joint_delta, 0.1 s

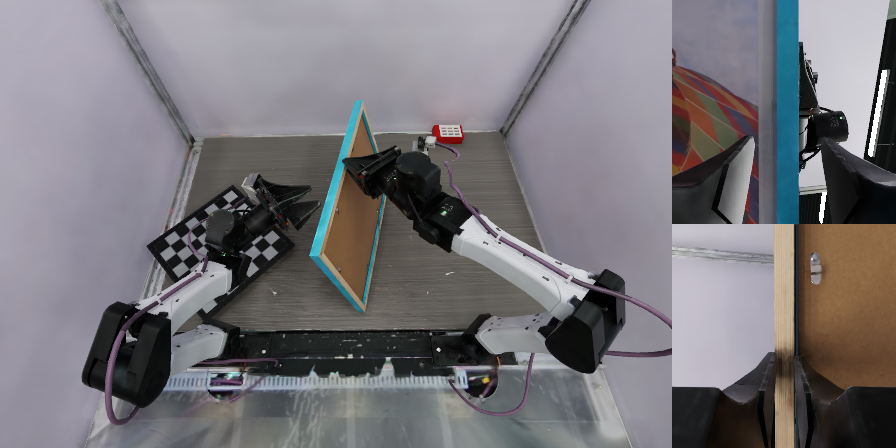R joints 42 77 65 0 13 80, 341 -5 321, 86 47 -21, -7 -29 -96, 14. L joints -18 68 25 56 35 -111, 273 86 296, 58 -79 19, 8 29 96, 49. Camera -116 16 856, 50 2 -87, 0 -100 -2

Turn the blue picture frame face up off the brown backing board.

R500500501498499500486 L474478521432459537501
